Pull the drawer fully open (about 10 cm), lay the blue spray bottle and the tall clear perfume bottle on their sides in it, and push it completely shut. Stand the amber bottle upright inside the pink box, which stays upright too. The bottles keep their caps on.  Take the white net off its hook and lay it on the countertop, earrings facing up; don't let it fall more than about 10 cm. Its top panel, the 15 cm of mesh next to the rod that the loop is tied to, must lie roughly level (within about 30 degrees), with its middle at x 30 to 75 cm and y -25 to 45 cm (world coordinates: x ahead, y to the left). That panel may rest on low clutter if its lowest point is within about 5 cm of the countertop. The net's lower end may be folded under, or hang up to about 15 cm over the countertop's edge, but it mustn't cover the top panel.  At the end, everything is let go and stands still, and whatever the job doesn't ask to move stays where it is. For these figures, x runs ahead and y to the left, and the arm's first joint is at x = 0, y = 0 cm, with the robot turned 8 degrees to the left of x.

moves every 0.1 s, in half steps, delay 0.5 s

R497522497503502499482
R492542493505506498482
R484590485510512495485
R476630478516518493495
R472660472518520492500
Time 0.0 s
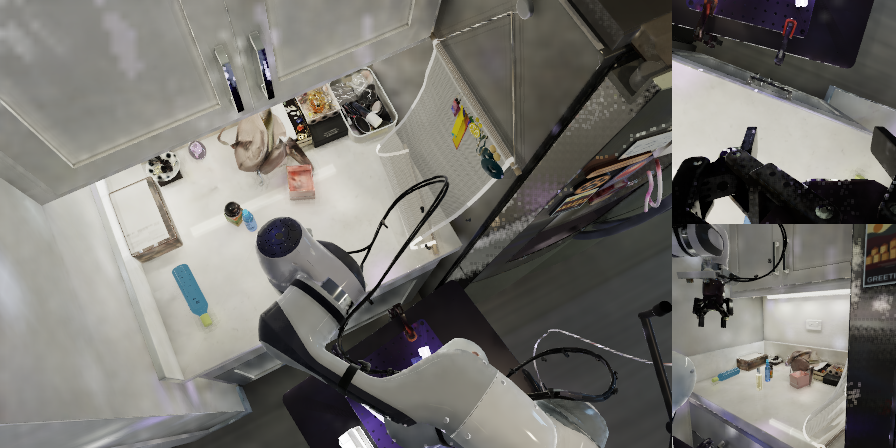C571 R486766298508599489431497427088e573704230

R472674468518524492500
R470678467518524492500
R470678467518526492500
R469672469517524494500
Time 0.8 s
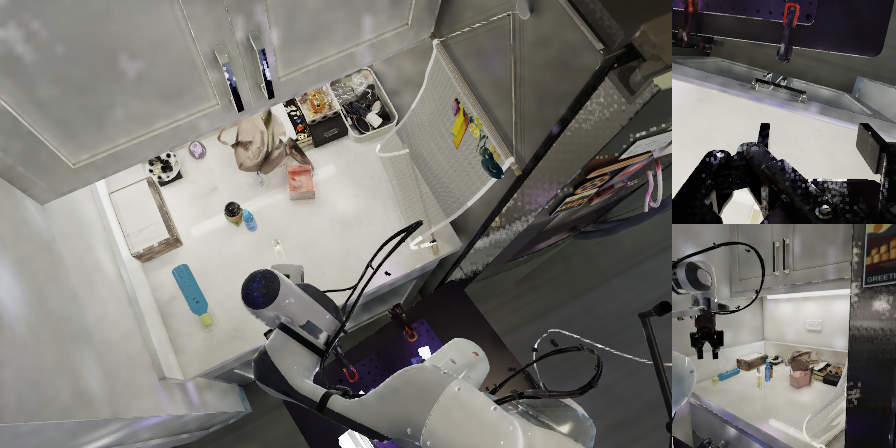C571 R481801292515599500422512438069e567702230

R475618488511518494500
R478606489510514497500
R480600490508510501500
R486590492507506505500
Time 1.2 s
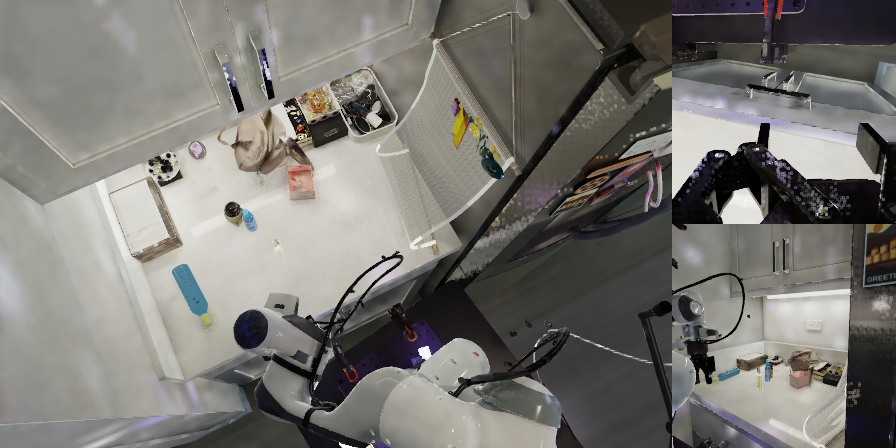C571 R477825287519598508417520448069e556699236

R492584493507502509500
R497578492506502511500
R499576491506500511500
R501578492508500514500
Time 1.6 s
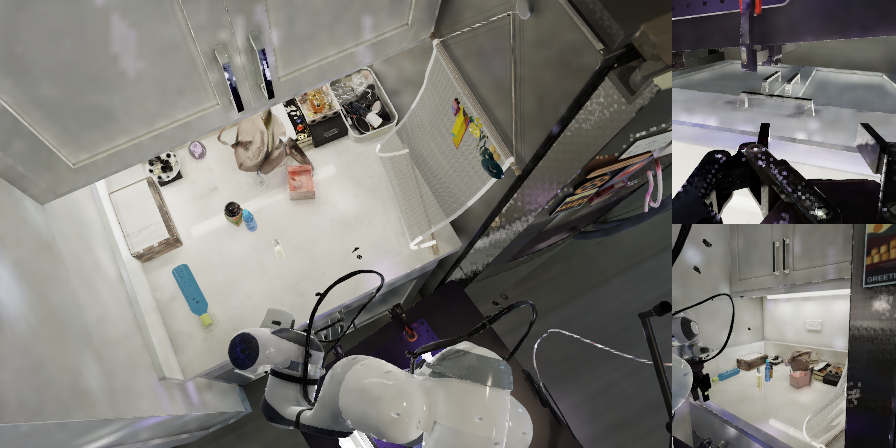C571 R475841286522597513414526455069e543697247

R499582491507500516500
R497590497508500518500
R494594504509500521500
R486594520514500525500
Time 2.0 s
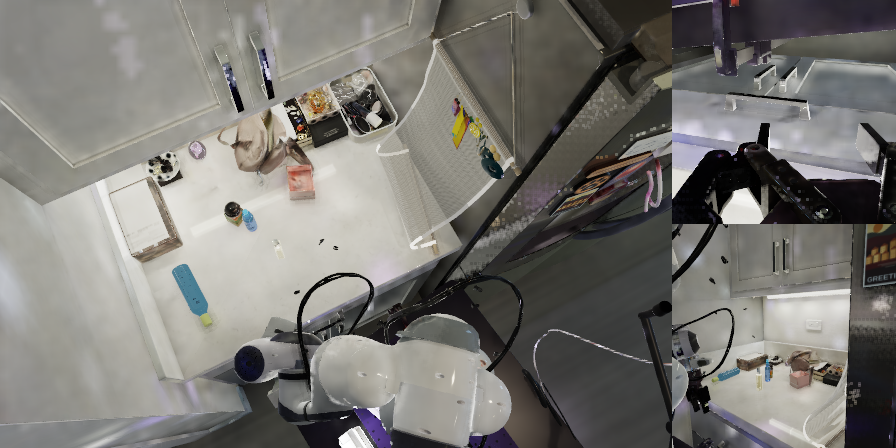C571 R475852286519596519414526456069e534698259

R475594531519498529500
R473580530517498524500
R476566529516500519500
R477542521510502513500
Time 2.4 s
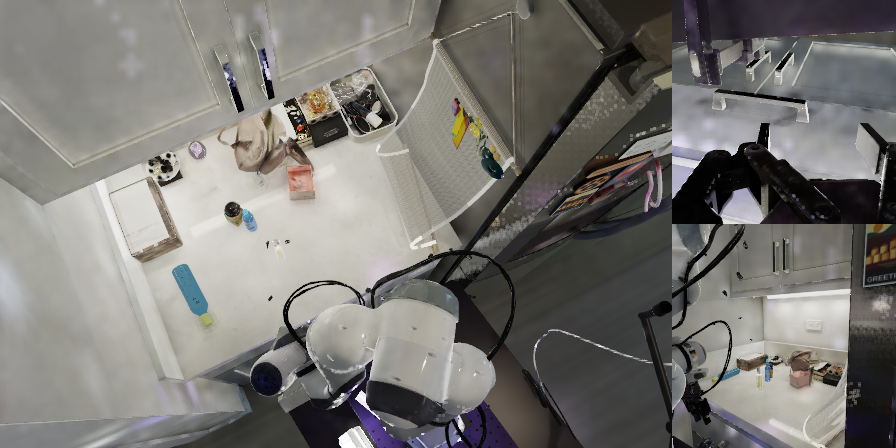C571 R476862286512596527413523456069e528701272

R480522514508502507500
R483508511505500504500
R487500510506500502500
R489498511506500502500
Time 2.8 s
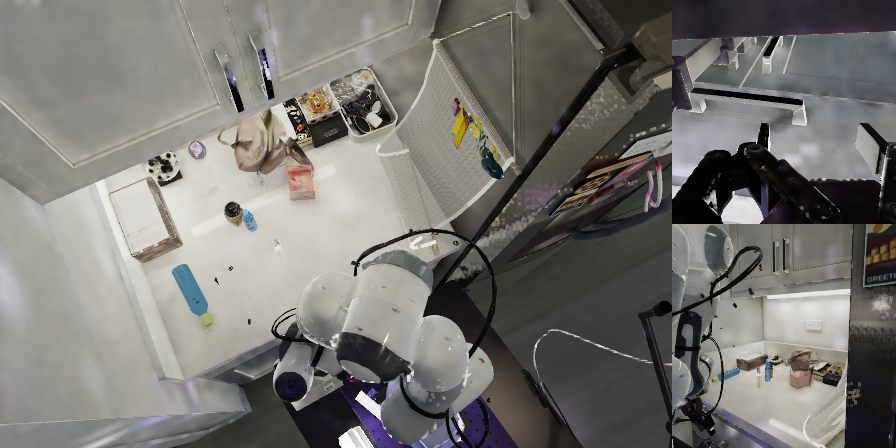C571 R476875291499594535412515455069e519709286

R494498510506500502500
R494498509
R498498506
hold
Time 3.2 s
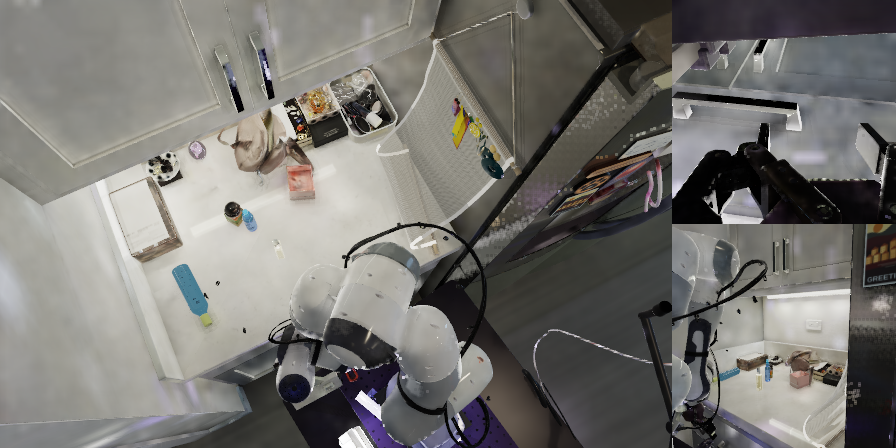C571 R474878291497593536411514456069e515712290

hold
hold
R496512511499500502500
R490526520499500504500
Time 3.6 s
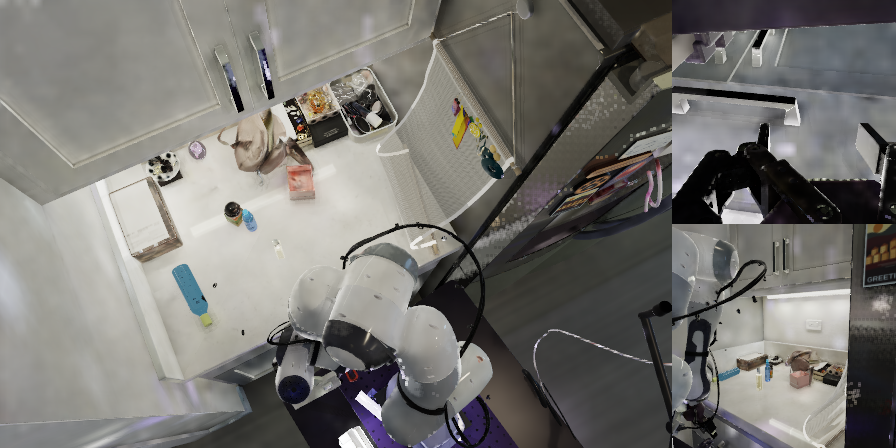C571 R473877292496593538411514456069e515712290

R482548534495500507500
R478568541493502506500
R481572533492502505500
R486570525493504502500
R491560512493502502500
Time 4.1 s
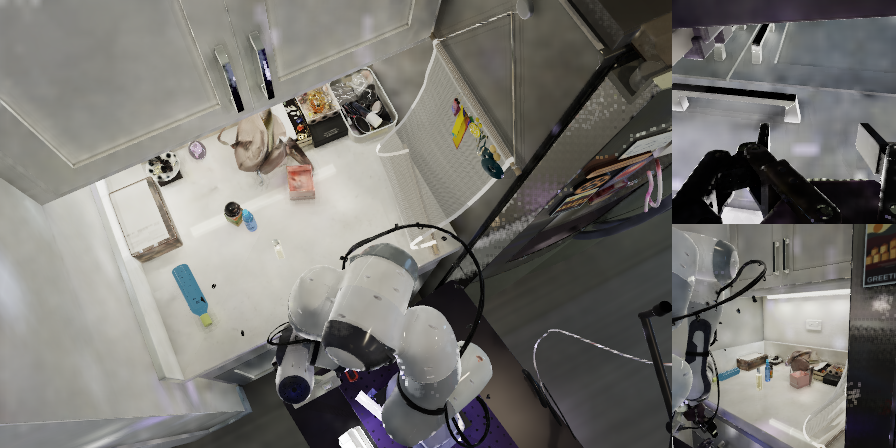C571 R472878294495592539411513456069e514714291

R494548504494502500500
R493540502
R495534502
R497528503
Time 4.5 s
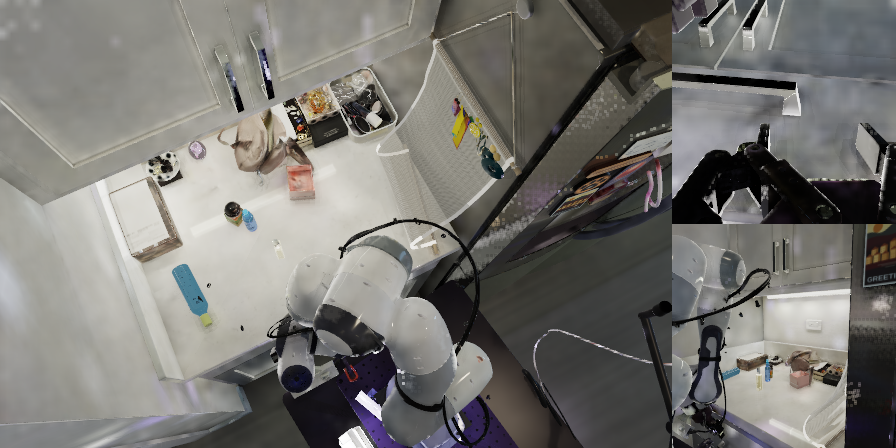C571 R470885300491592538411510456069e511719297

R497526503
R499520504
R499514504
R499508504
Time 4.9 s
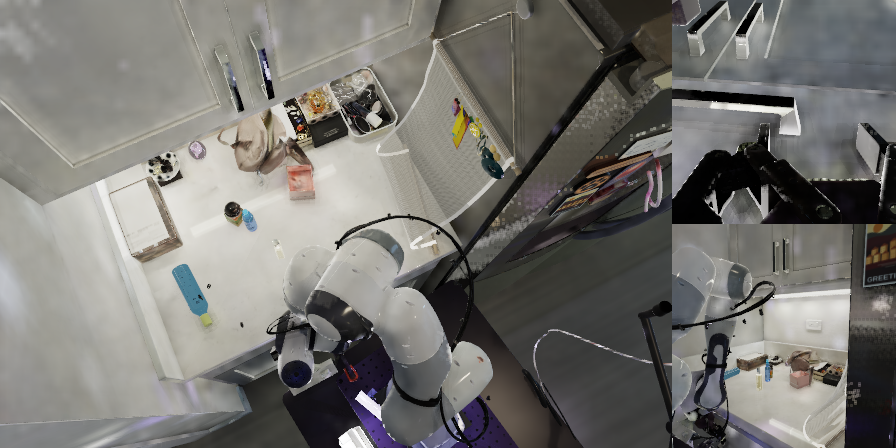C571 R469891300491593537411509456069e509725302

R499506504
R499506504
R499506504
R499506504
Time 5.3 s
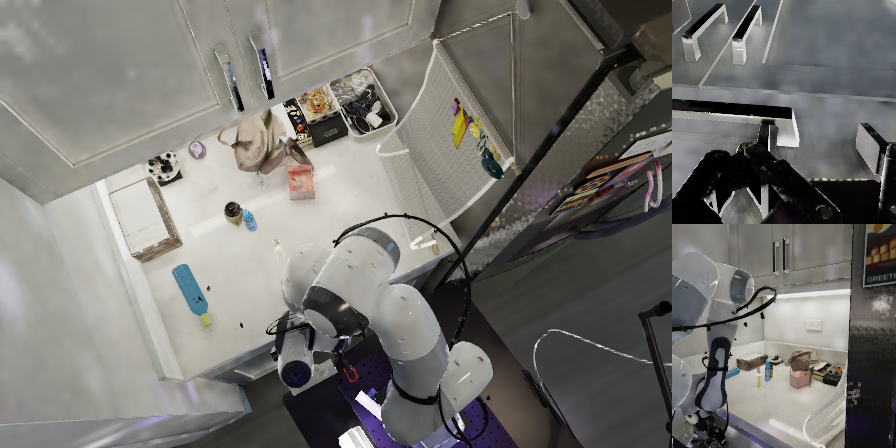C571 R469893300492593536411509456070e507727303

R499506504
R499506504
R499506504
R499506504
R499506504
R499506504
R501506496
R504506489
R514504469493502497500
R524504449487502495500
R536504424481502493500
R550504399475504488500
R555504386471504486500
R557502383469504486500
R547502402472504489500
R535502426478502491500
R525502447481502493500
R520502460485502494500
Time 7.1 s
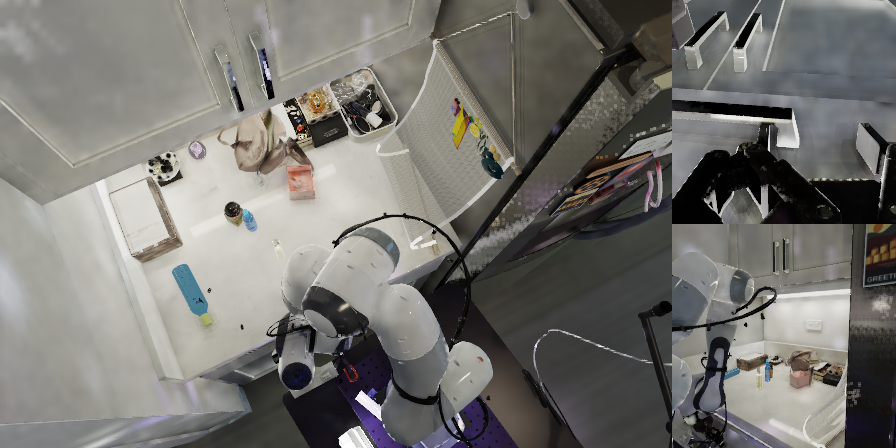C571 R471893296493594534411510456070e507727303

R516494463484502496500
R516488463484502496500
R513460462489502496500
R508432462493502495500
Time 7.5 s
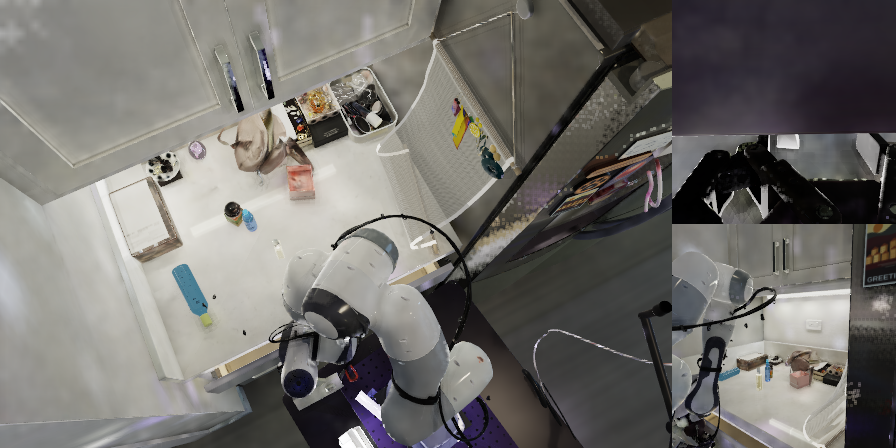C571 R475893288496596529411510456070e507726303

R496396460502500494460
R485366462512496496460
R476348480522494498460
R474342496530492501467
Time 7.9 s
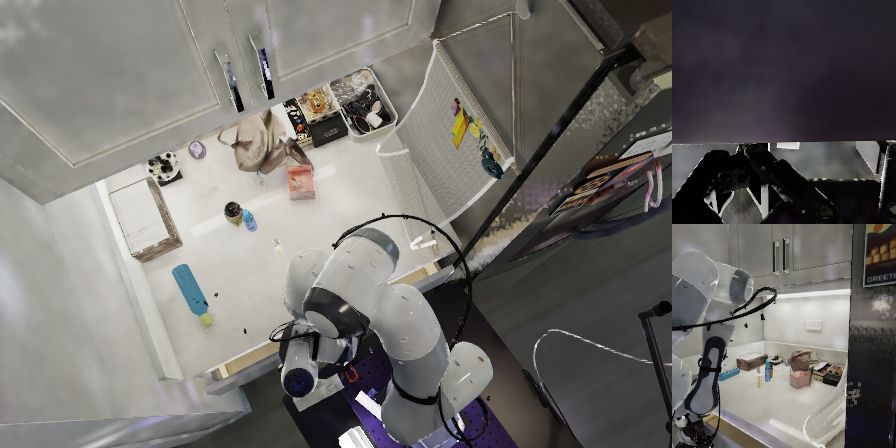C571 R476893286498597526411510456070e508725301

R474356511535492505478
R478374524535490509488
R493414529529492507500
R506446528521496502500
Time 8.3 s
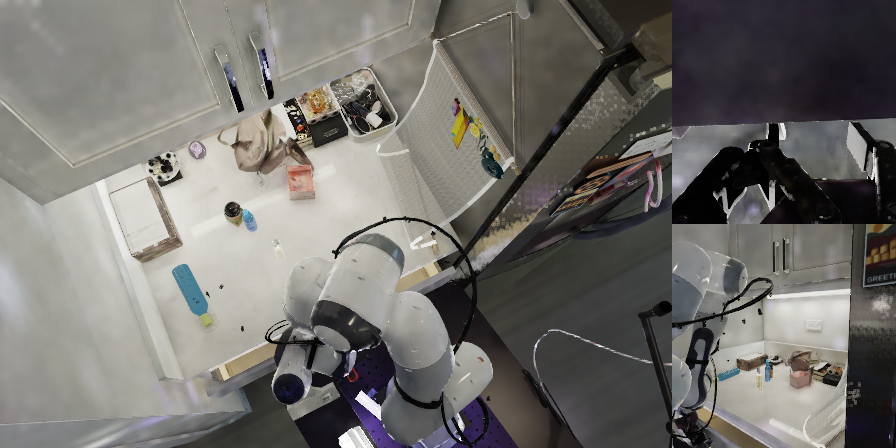C571 R473881279502597525410513458046e512716292

R513472522513498499500
R512484518508500497500
R510490513506498496500
R510490513506498496500
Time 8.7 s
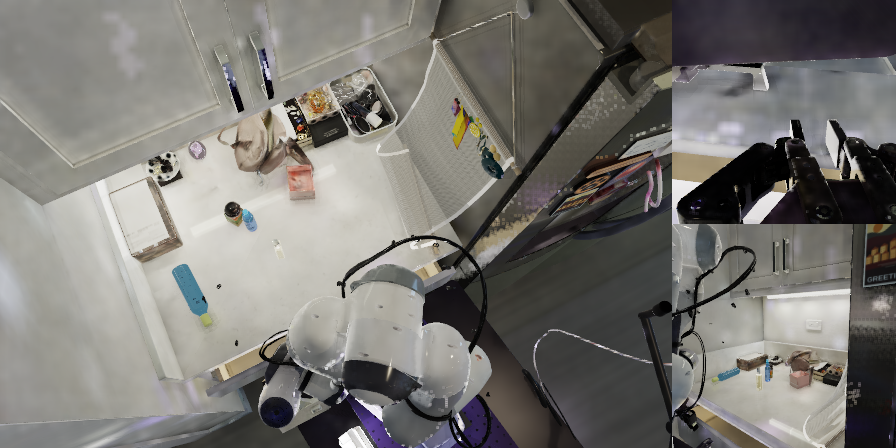C571 R467864278497593537411514456024e520705276

R506490511505498498500
R503490508
R502492505
R501496503
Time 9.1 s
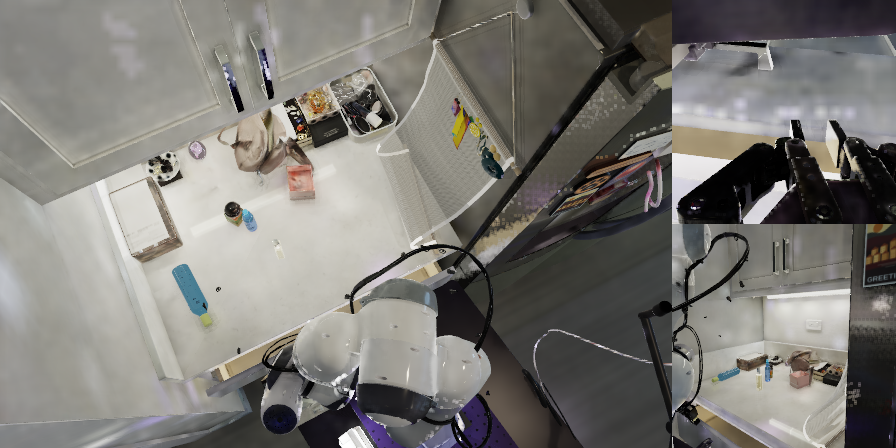C571 R468862279497592540411516457024e524702270

hold
hold
hold
hold
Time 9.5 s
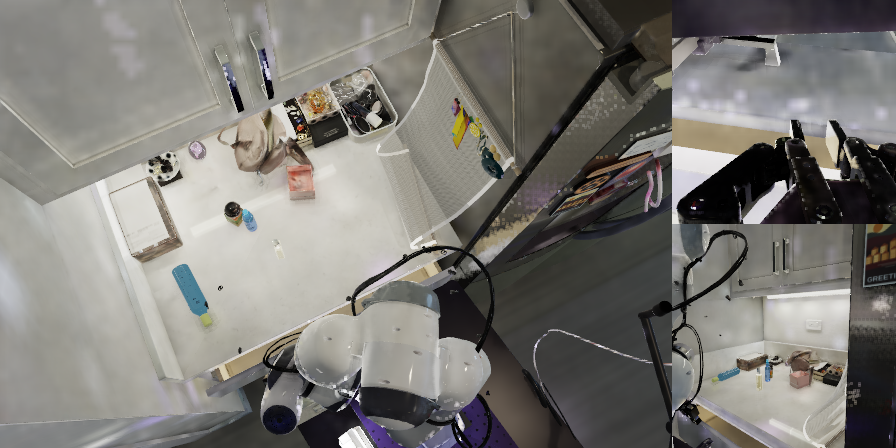C571 R468861281497591542412517456024e525702269

hold
R499504497
R499504497
R499504497
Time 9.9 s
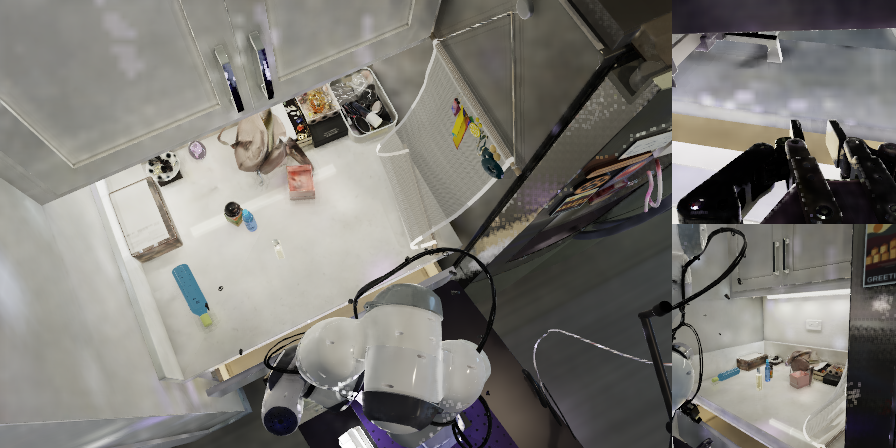C571 R469860281497590543412518457024e525701268

R499504497
R489502513502500501500
R476502527506500502500
R464506548509498506500
R450512562510498506500
R456532558507500505500
R464552548
R476568529496504500500
R483576515492504499500
R493568497486504497500
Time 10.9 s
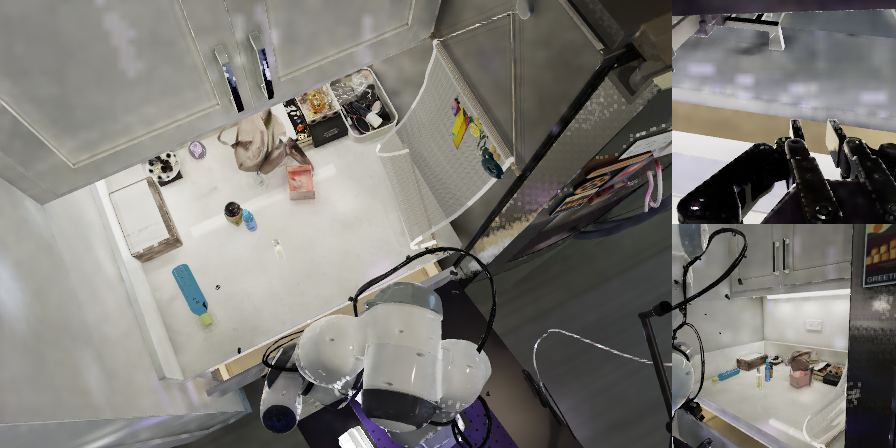C571 R467859285496589546412518456024e525702270

R498556484484506496500
R505540472483506495500
R509532461479504494500
R519528447474504490500
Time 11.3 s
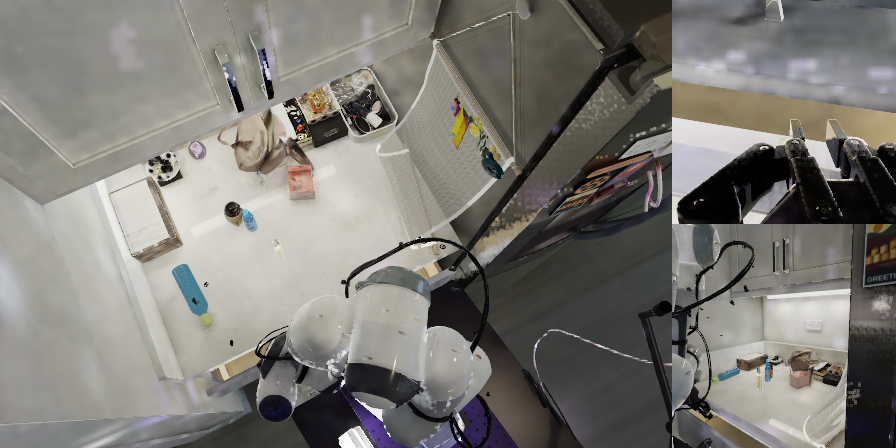C571 R463864292495588548412519456024e520705277

R524528434470504488500
R524526432472504489500
R525524435477502493500
R521520446481500495500
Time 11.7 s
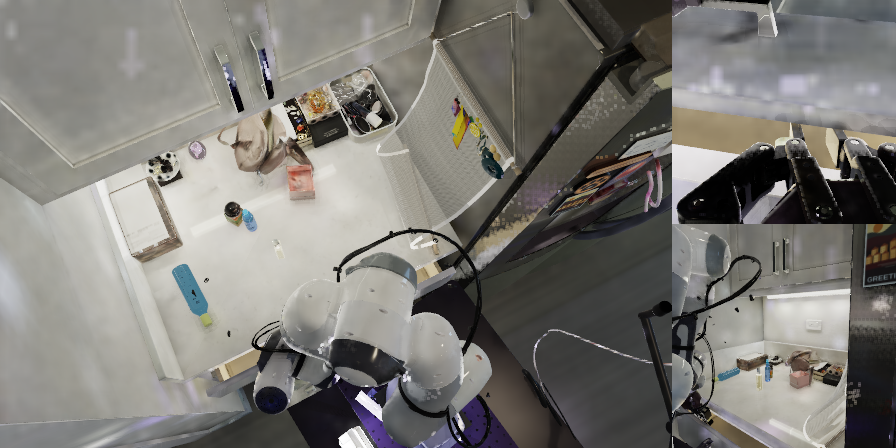C571 R463870292498590543411519457024e516710284

R517516457486500499500
R514514465487500499500
R511512472490500498500
R510510474490500498500
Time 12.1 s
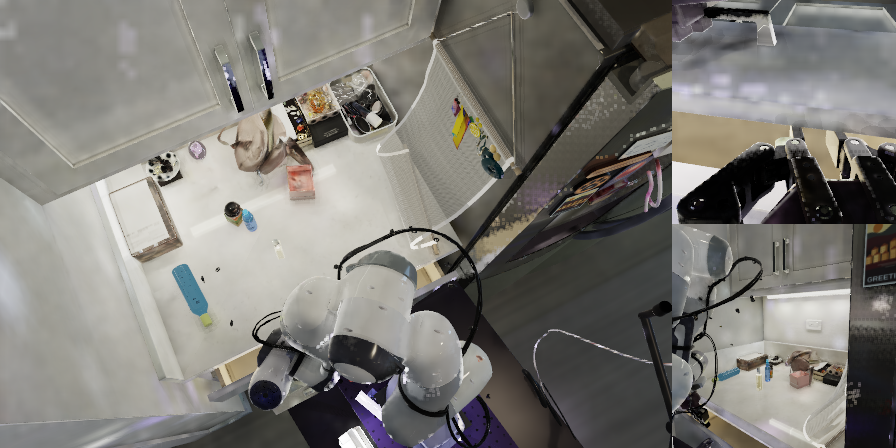C571 R465872287503593535411519458024e515710285

R510510474490500498500
R509510476492500499500
R508510480494500500500
R505508487
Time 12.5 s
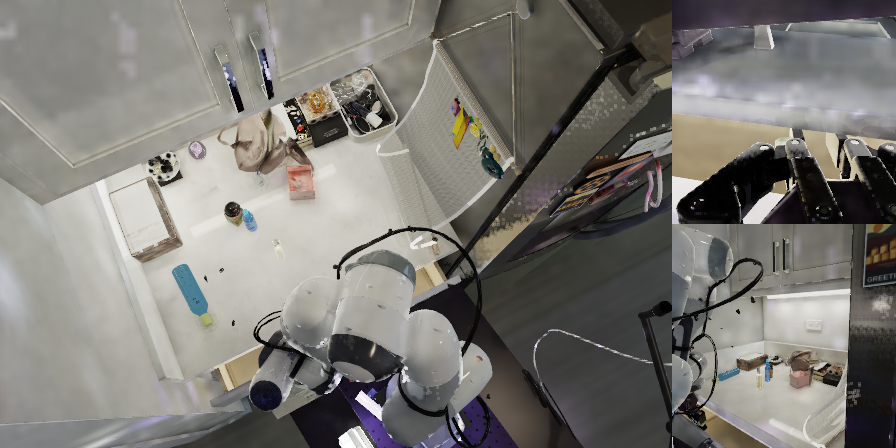C571 R466872285504594533412519457024e515710286

R504506489
R504506489
R504506489
R504506489
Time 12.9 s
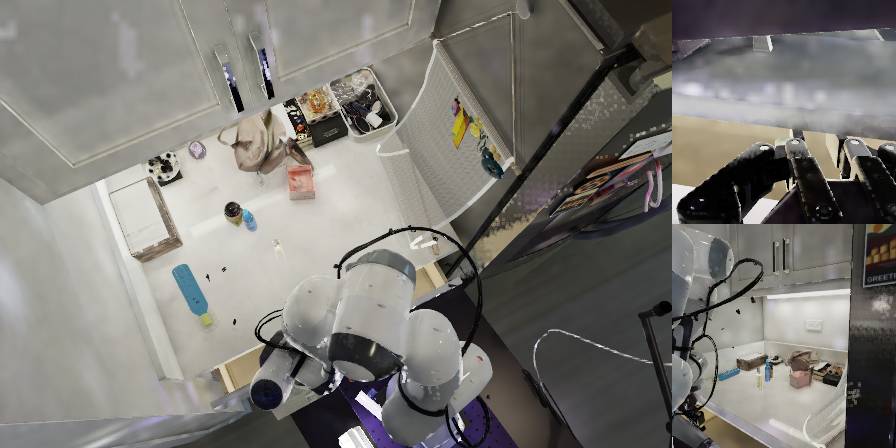C571 R466873283504595531412518457024e515710286

R504506489
R504506489
R504506489
R504506489
R504506489
R504506489
R502504494
R499500502
R492486510499500497500
R486470518500500496500
R484444513500500494500
R481418510499500491500
R482396502501500492500
R490384498501500492500
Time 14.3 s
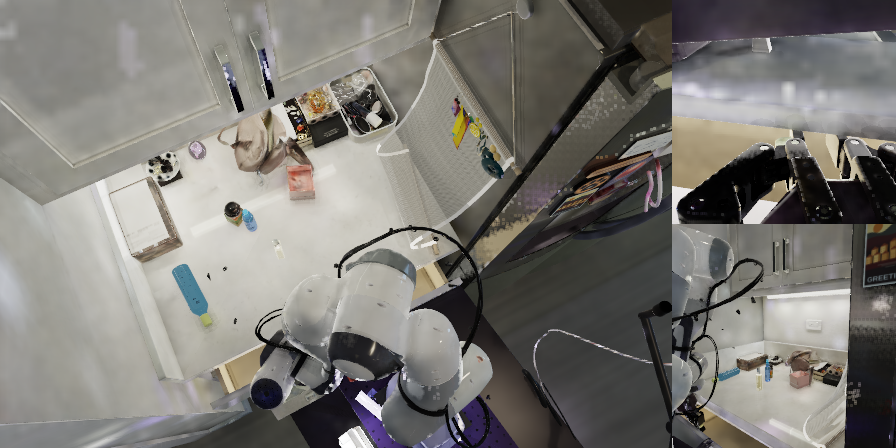C571 R466873283504595530412518457024e515710286

R503382503504500491500
R513384511506500490500
R517386524510498491500
R514388529510498491500
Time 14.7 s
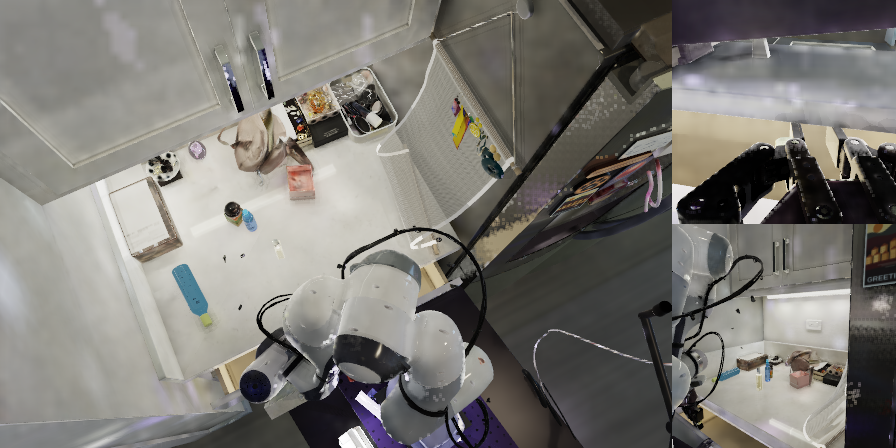C571 R464867280511597522412519457024e519707282

R516392541506506496500
R517394545503512499500
R525396572495534507536
R531398596488554515536
